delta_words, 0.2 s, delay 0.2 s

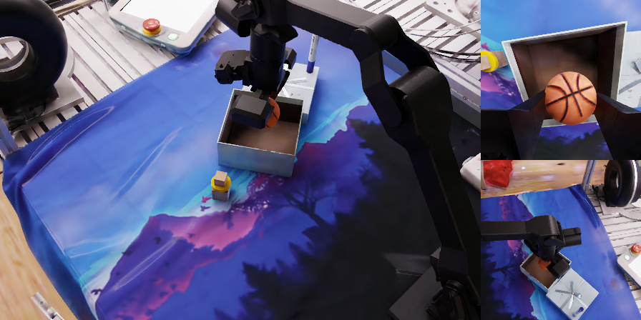R 51 614 575, 0 100 0, 36 0 93, 50. Camera 711, 1 80 60, 100 -1 0

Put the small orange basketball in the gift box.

R down 18 tipaway 0 close 2
